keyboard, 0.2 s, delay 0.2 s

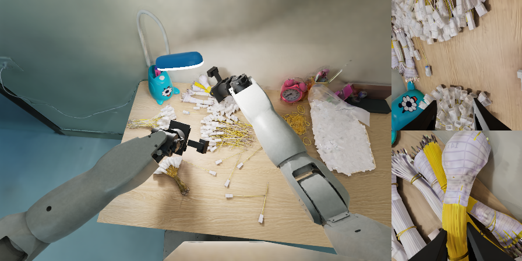R 78 728 572, -43 77 47, 73 -1 69, 19. L -49 635 304, 17 85 50, -27 53 -80, 38. Base. Head 0 63. Camera 762, 0 89 45, 100 0 0

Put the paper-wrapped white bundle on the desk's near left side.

R> a1 r2 x19 L> x1
